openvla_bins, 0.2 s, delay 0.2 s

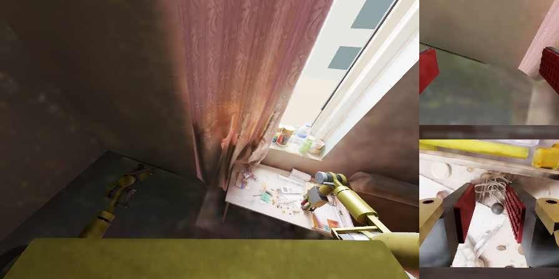R 638 450 909, -1 72 70, -15 69 -71, 27. L -412 193 918, 1 -7 100, 100 -1 -1, 83. Base. Camera 973, 1 -71 -70

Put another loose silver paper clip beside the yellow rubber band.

128 120 120 128 127 127 74 128 128 128 128 128 128 255 128 128 128
